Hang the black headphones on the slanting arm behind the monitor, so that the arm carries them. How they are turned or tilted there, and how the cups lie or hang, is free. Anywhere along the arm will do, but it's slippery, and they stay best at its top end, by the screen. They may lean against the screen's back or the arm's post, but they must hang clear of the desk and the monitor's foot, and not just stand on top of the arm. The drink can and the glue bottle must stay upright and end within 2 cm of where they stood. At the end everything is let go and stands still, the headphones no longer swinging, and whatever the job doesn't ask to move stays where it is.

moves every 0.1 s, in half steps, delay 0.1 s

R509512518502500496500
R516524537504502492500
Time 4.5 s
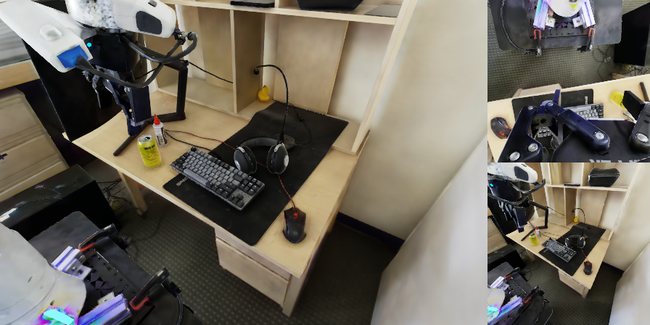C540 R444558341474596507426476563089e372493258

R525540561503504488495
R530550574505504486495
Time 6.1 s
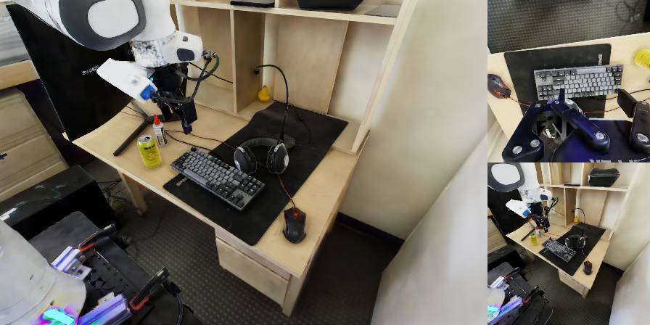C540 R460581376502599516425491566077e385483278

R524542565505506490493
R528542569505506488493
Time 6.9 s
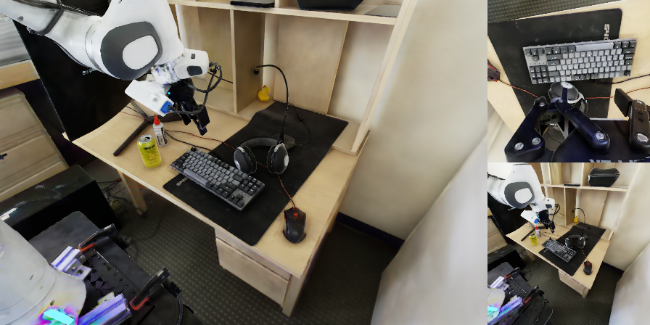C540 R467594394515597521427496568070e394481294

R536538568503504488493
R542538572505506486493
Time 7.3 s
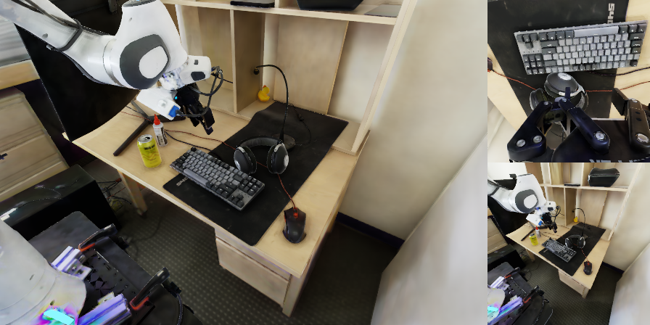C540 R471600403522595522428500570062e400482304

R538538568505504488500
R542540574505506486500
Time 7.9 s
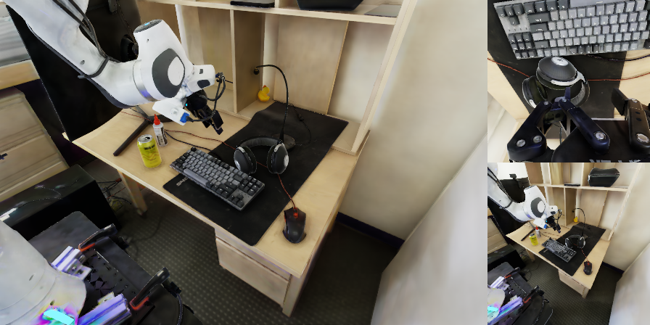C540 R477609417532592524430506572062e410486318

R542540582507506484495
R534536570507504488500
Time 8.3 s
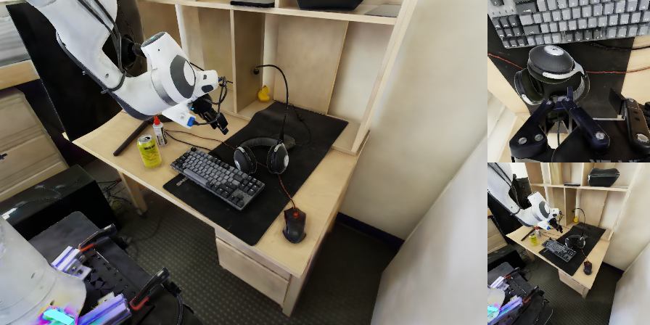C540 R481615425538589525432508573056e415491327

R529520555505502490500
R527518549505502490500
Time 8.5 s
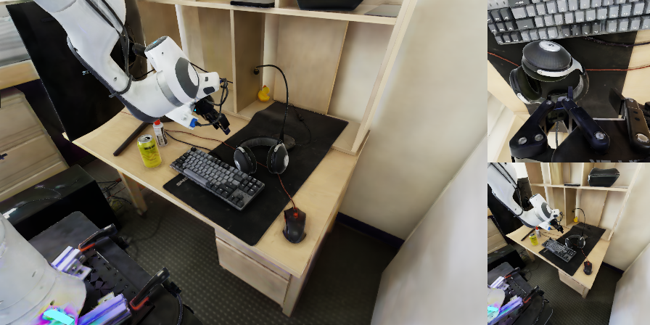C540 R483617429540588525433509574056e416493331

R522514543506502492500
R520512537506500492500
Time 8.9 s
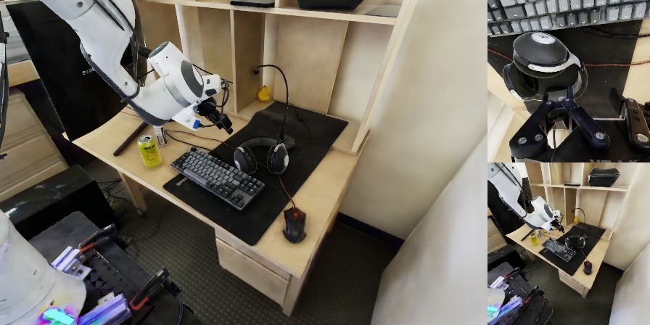C540 R485620433543586526434511575056e417496336

R515506527504500494500
R513506527504500494500
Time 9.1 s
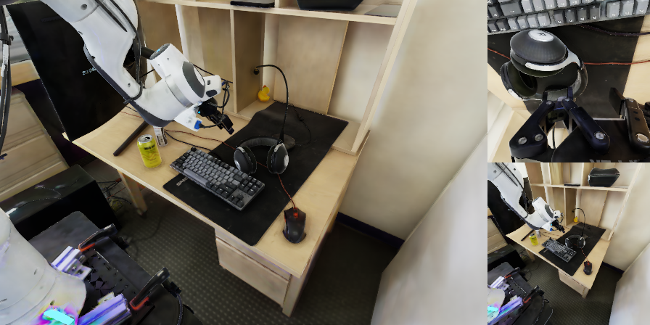C540 R486621435544586526434511575056e417497338

R511504523
R509500518
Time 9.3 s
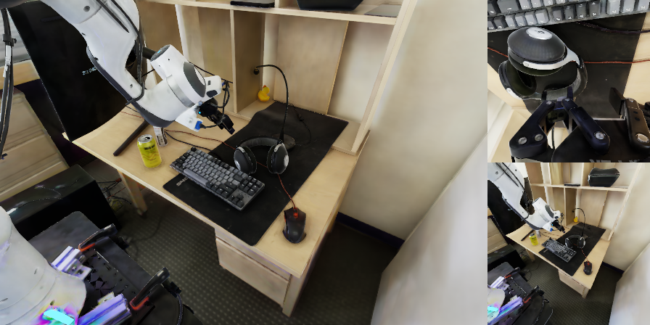C540 R486621436545585526435512575056e417498339

R509498514
R509496512
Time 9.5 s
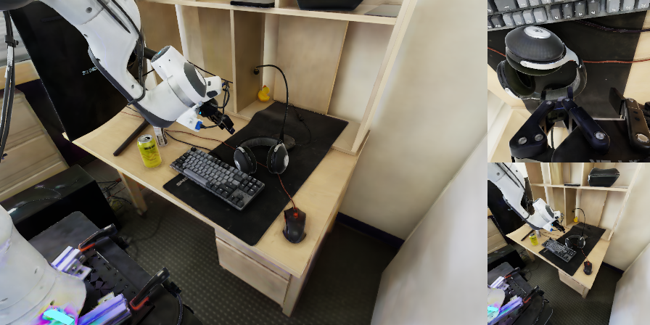C540 R486622437546585526435512575056e417498340

R507494510
R505496510
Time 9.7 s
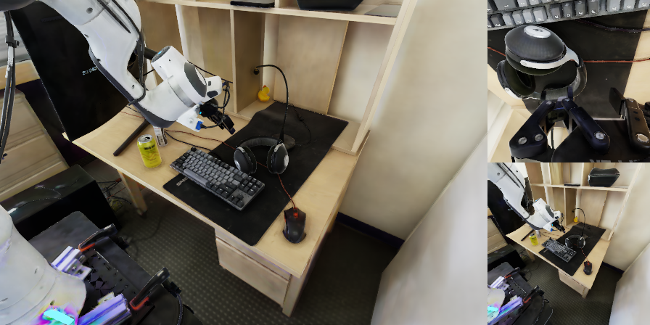C540 R487622437546585527435512575056e417499340

R504496508
R502498506
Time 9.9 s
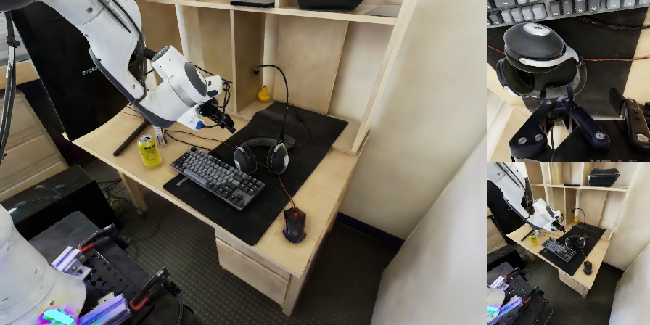C540 R487621437546584527435511575056e417499340

hold
hold
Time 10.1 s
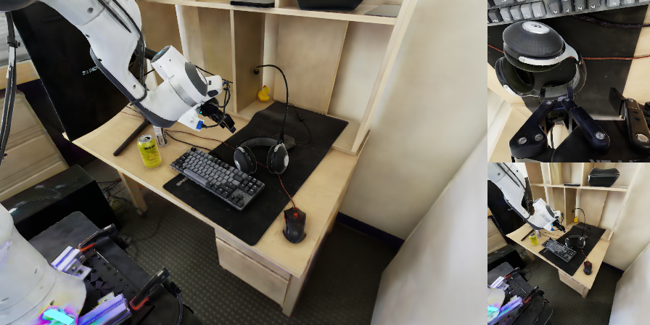C540 R487621438546584528435511575056e417499340

hold
hold
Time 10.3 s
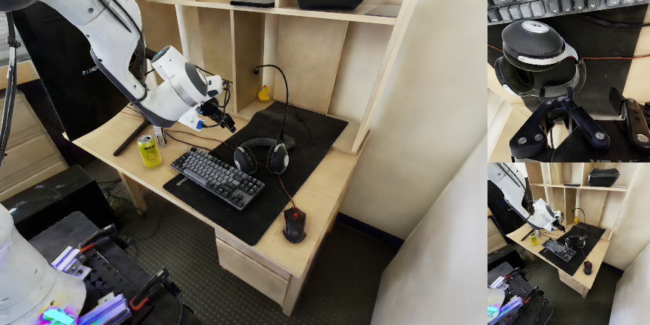C540 R487621438546584528435511575056e417499341

hold
R508514504
R515528509
R529550518
R540568528
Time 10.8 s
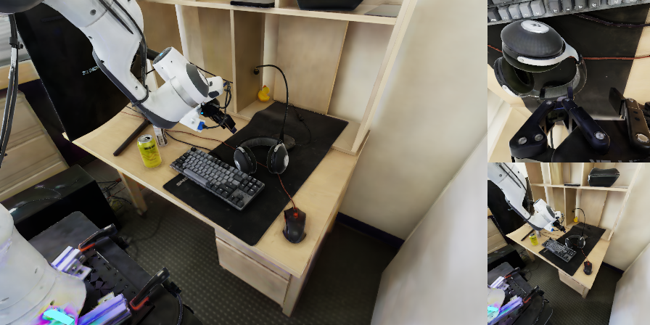C540 R488623438546584528435511575056e417500342

R534560528
R538568532
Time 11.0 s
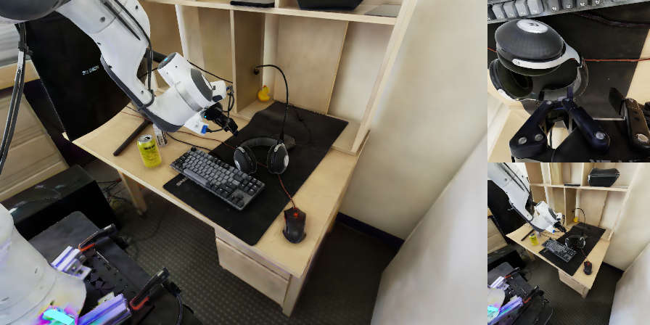C540 R491627439546584527435512575056e419503345

R540566532
R535552526
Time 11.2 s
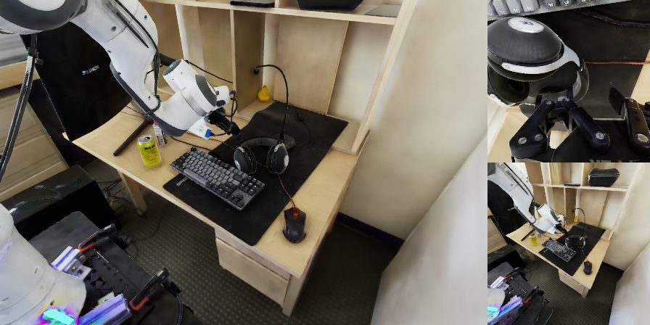C540 R493632441547584527434512575056e421507349

R535550524
R533544520
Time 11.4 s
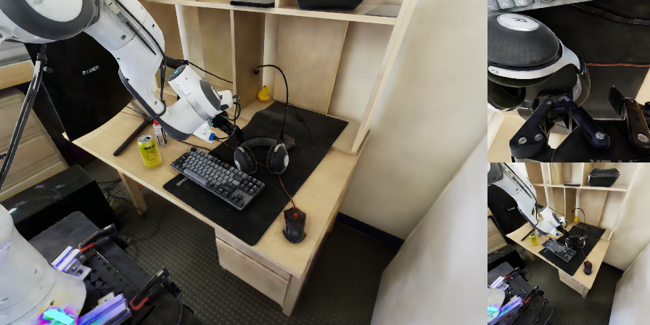C540 R495637443547584527434512574056e422511351

R529540520
R525532517
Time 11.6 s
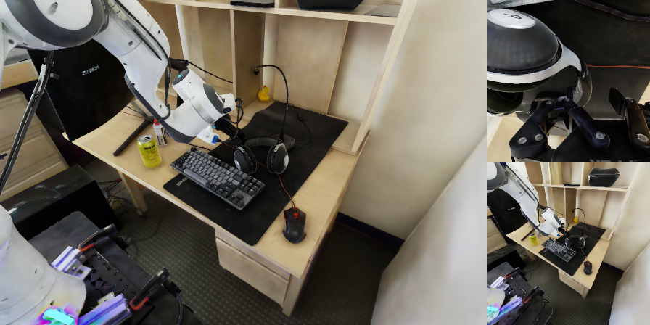C540 R497640444547584527434513574056e423514353

R521528515
R519524513
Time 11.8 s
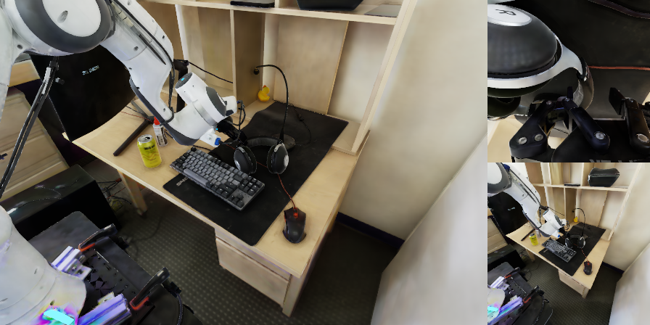C540 R498642445547584527434513574056e425517355

R517520511
R515518509
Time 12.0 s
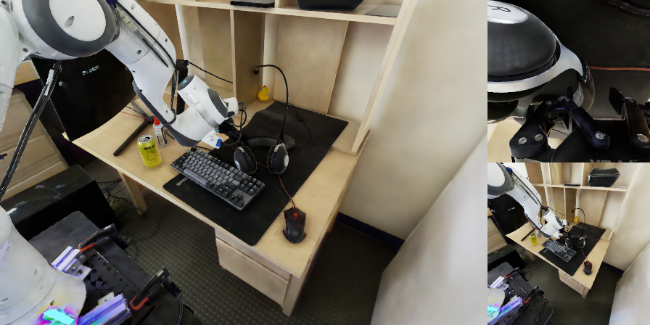C540 R499644446547584527434513574056e425518356

R512514507
R510514505
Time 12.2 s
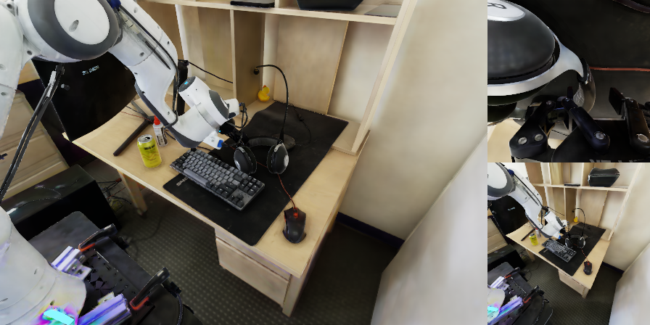C540 R500645446547584527434513574056e426520356

R510514505
R510512505
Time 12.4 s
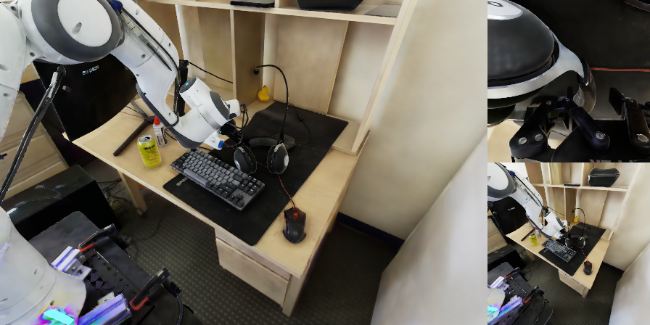C540 R500646447547584527434513574056e426520357

R510510503
R508508504
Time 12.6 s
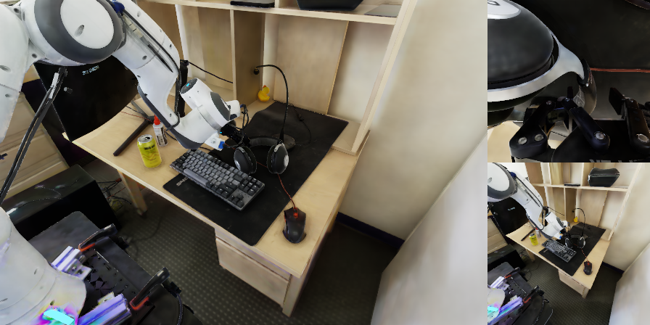C540 R501647447547584527434513574056e426521357

R506506502
R504504502502500504460
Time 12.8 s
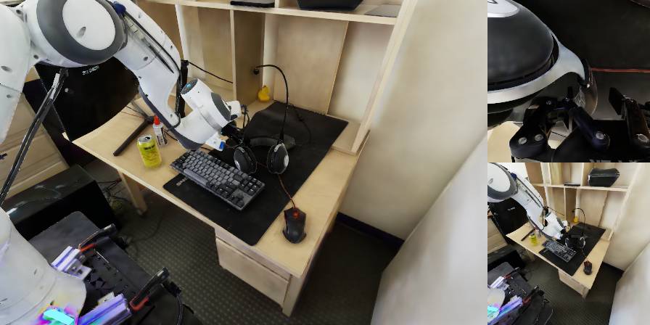C540 R501647447547584527434513574056e427522357

R504502502502502504460
R504502500502502504460
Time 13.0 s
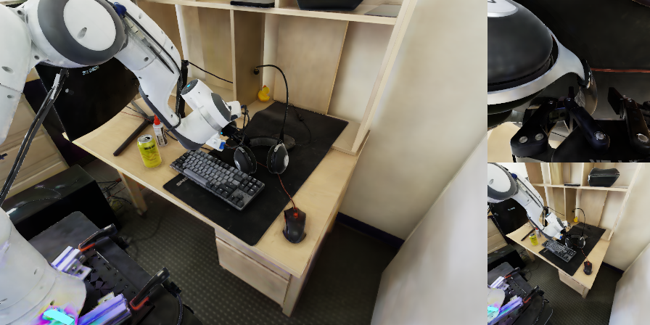C540 R501647447547584528434513574049e427522357

R504502500502502504460
R502502500500500504465
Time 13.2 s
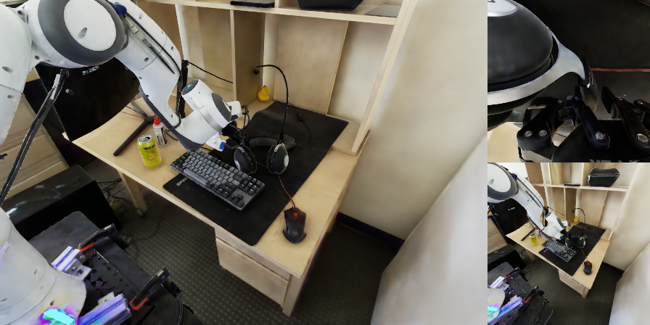C540 R502647447547584528434512574031e427522357

R500502500500498502475
R498502502500498502482
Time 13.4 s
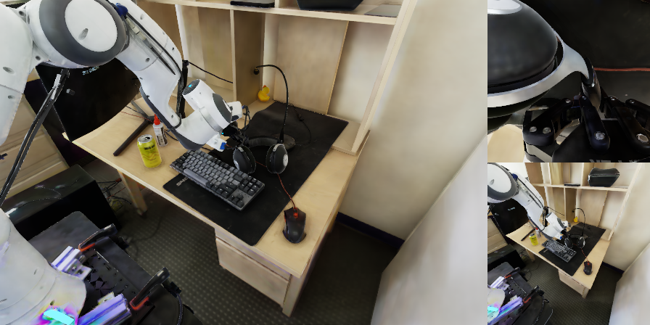C540 R502647447547584528435511575018e427522357

R498500502500498500482
R498500500500498500482
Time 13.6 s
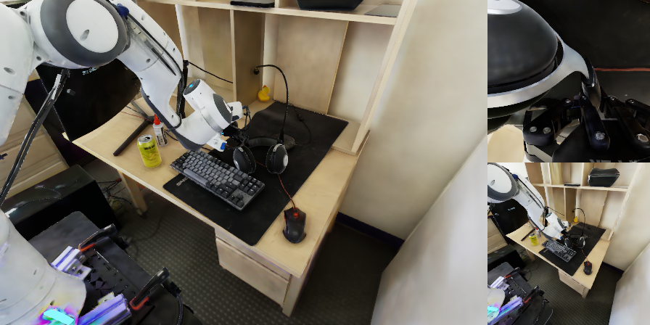C540 R502648447546584528434511575018e428522357

hold
hold
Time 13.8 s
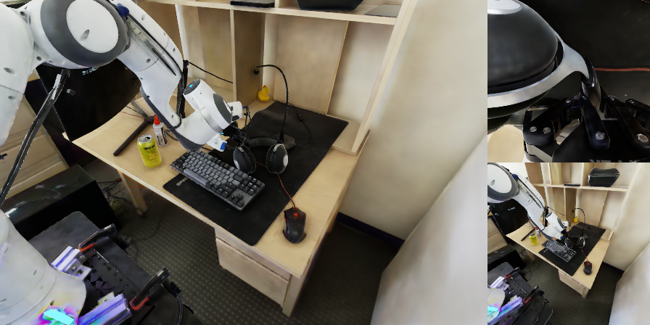C540 R502648447546584528434511575018e428522357

hold
hold
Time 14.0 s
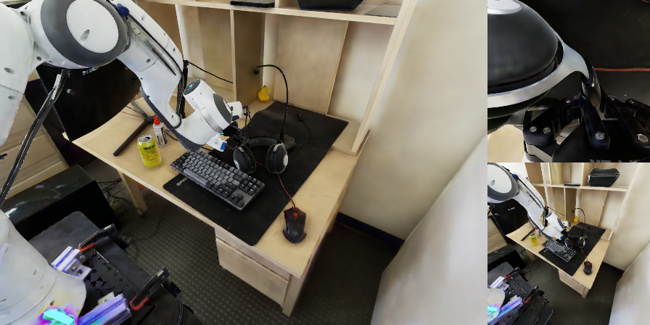C540 R502648447546584529434511574018e428522357

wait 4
R498484498
R496468496
R492438494
R490408493
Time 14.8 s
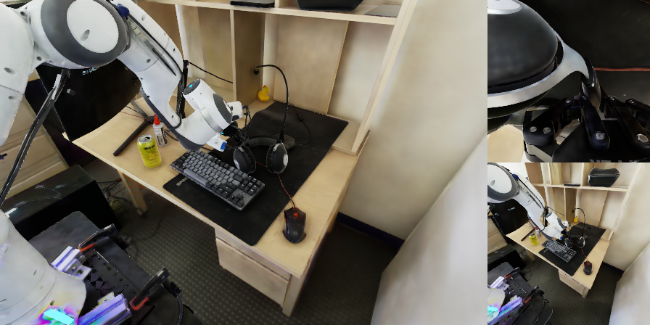C540 R502647448546584529433511574018e428522357

R485382487500500502490
R483370477
